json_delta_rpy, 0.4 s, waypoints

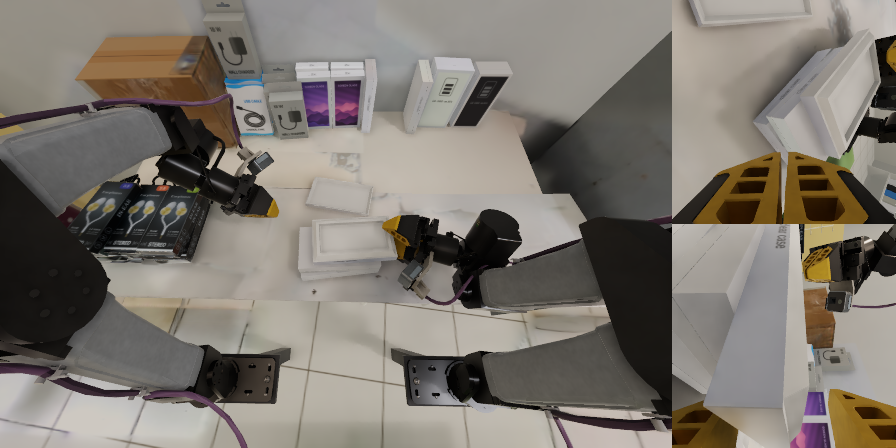R 268 -95 94, 33 94 -9, 13 5 99, 47. L 305 142 124, -12 -74 -66, -28 -62 74, 0. Camera 84 3 525, 43 2 -90, 1 -100 -2

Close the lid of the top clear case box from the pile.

{"right": {"position": {"x": 0.1, "y": 0.0, "z": 0.0}, "grip": 0.52}, "left": {"position": {"x": -2.8, "y": 0.6, "z": 1.1}, "rotation": {"roll": -2.2, "pitch": 3.8, "yaw": 0.4}}}
